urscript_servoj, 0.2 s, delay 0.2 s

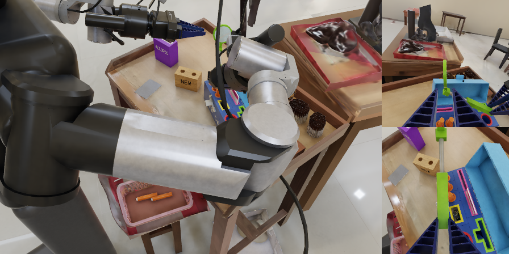R joints -68 -57 63 -89 -97 47 -105, 470 -66 184, 24 61 -75, 82 -54 -18, 16. L joints -29 55 -41 -116 -10 24 12, 505 73 272, 82 -54 -17, -50 -83 23, 24. Camera -23 -537 853, 39 48 -79, 78 -63 0
servoj([-1.1877, -0.9959, 1.0948, -1.5525, -1.6955, 0.8158, -1.8358]) # right
rq_move(216) # right
servoj([-0.4989, 0.9599, -0.7151, -2.0327, -0.1796, 0.4177, 0.2030]) # left
rq_move(197) # left

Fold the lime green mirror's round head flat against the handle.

servoj([-1.1877, -0.9959, 1.0934, -1.5528, -1.6946, 0.8158, -1.8355]) # right
rq_move(255) # right
servoj([-0.6101, 0.8899, -0.7707, -1.9088, -0.1490, 0.4169, 0.2215]) # left
rq_move(195) # left
